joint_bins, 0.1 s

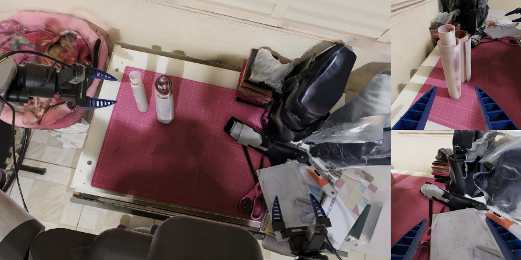R joints 57 -18 -24 -134 62 -36 2, 241 -325 116, 93 24 -28, 25 -97 2, 102. L joints -45 76 -44 -59 -27 -77 10, 444 275 172, 23 -88 -41, -97 -25 0, 66. Camera 145 29 980, 28 -2 -96, 19 -98 8

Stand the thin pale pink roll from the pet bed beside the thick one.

128 128 128 128 128 128 128 255 131 133 130 125 131 126 128 166
